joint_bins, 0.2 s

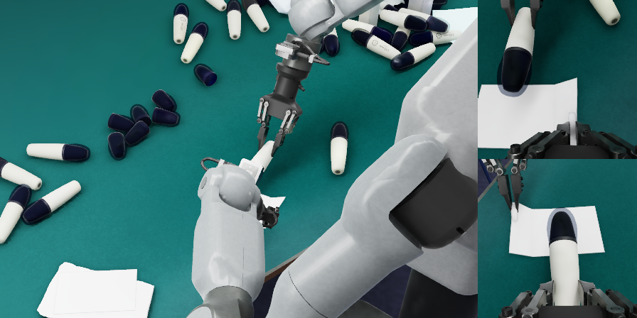R joints 26 45 -100 78 50 6 -43, 465 -132 63, -7 57 -82, 99 12 0, 29. L joints 31 -49 34 -99 -14 38 35, 371 -5 36, 11 -58 -81, -98 -19 0, 9. Camera -189 830 1262, 42 -55 -73, -80 -60 0

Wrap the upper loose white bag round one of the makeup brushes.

123 134 129 119 127 136 125 0 126 123 135 131 124 128 121 0
